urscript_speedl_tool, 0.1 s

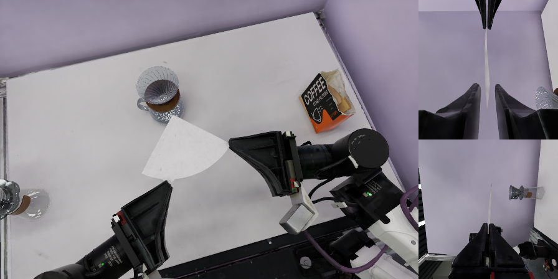R 44 436 133, -100 -3 -9, -3 100 1, 1. L -69 439 59, 81 -3 58, 3 100 2, 16. Camera 781, 0 95 32, 100 0 0

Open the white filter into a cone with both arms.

speedl(in_tool([0.000, 0.000, 0.000, 0.00, 0.00, 0.00]), a=5) # right
rq_move(255) # right
speedl(in_tool([0.002, -0.005, 0.009, 0.00, 0.00, 0.00]), a=5) # left
rq_move(212) # left
